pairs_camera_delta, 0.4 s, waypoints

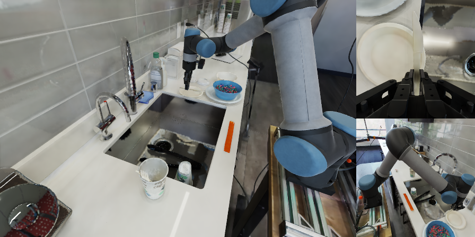R 53 -190 1011, -6 80 60, -26 57 -78, 10. Camera 532, 5 -79 -61

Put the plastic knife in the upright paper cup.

position x=-5 y=+0 z=-140 rotation rx=-4.5 ry=-15.6 rz=+7.4 grip=-10
